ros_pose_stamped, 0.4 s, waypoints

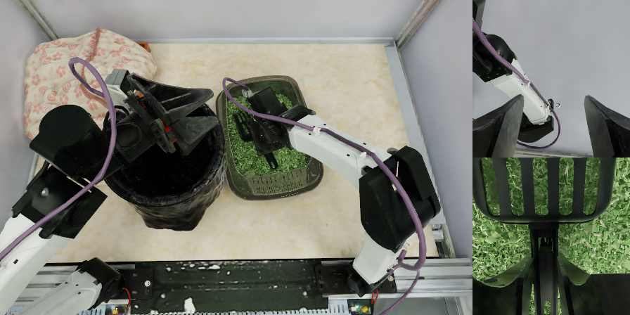R 354 -92 30, 35 13 -93, 33 -94 -1, 22. L 272 42 394, 65 -76 -4, 14 7 99, 64. Camera 39 3 789, 35 -2 -94, -2 -100 1
right_pose: {position: {x: 0.3536, y: -0.0917, z: 0.0304}, orientation: {x: -0.968, y: -0.164, z: -0.186, w: 0.034}}
right_gripper: {position: 0.0221}
left_pose: {position: {x: 0.2720, y: 0.0423, z: 0.3939}, orientation: {x: 0.655, y: 0.302, z: 0.190, w: 0.666}}
left_gripper: {position: 0.0635}

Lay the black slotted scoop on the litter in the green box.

right_pose: {position: {x: 0.3632, y: -0.0926, z: 0.0263}, orientation: {x: -0.959, y: -0.160, z: -0.231, w: 0.036}}
right_gripper: {position: 0.0000}
left_pose: {position: {x: 0.2720, y: 0.0423, z: 0.3937}, orientation: {x: 0.655, y: 0.302, z: 0.190, w: 0.666}}
left_gripper: {position: 0.0645}
